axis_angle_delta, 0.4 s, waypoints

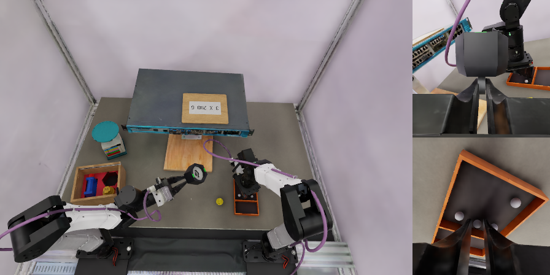R 222 -233 20, 14 7 -99, 41 -91 -1, 18. L 196 2 231, 39 -89 24, -79 -46 -40, 9. Camera -140 -46 964, 57 -1 -82, 2 -100 3

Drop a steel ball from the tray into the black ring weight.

right position: 0.1 0.0 0.1; rotation: 0.41 -0.91 0.00 0.2; gripper: 0.3
left gripper: 0.0
